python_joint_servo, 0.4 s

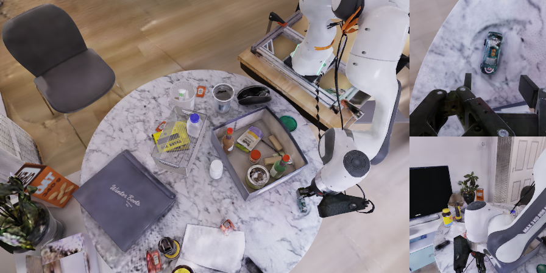R joints 41 38 -1 -107 -1 145 162, 488 399 87, 0 -1 -100, 85 -53 1, 61. Camera 953 323 1073, -31 -34 -89, -73 68 0
arm.servo_j([0.707, 0.665, -0.024, -1.869, -0.012, 2.531, 2.824])
arm.gripper.move(0.061)

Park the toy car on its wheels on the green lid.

arm.servo_j([0.754, 0.845, -0.074, -1.766, 0.093, 2.616, 2.777])
arm.gripper.move(0.060)
